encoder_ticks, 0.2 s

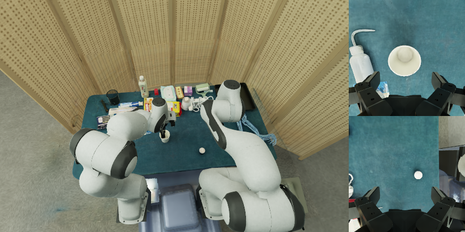R joints -1 -42 -1 -154 0 112 46, 326 -260 319, 0 1 -100, -100 5 0, 85. L joints -7 -7 -21 -152 -5 146 16, 372 56 150, 0 0 -100, -100 -8 0, 85. Camera -176 -2 1228, 52 -2 -85, -4 -100 0
2038,1575,2036,296,2048,3327,2571,85,1970,1973,1809,317,1996,3705,2232,85

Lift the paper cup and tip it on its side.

2038,1575,2036,296,2048,3327,2571,85,1971,1990,1803,323,2007,3715,2217,85
